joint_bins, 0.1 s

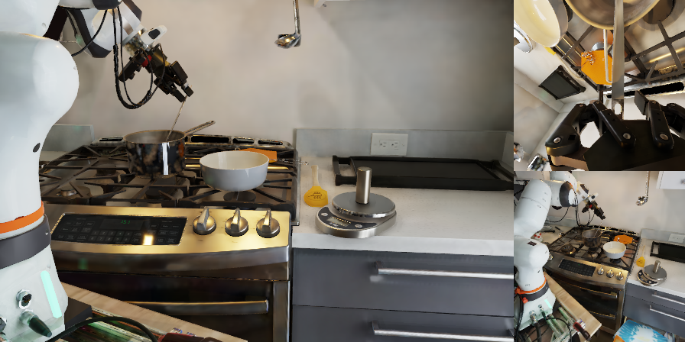R joints 22 46 10 -64 -50 106 63, 751 233 244, 34 -54 -77, 39 83 -41, 55. Camera -318 -554 414, 85 43 -30, 45 -89 -1

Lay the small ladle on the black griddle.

128 128 128 128 128 128 128 160
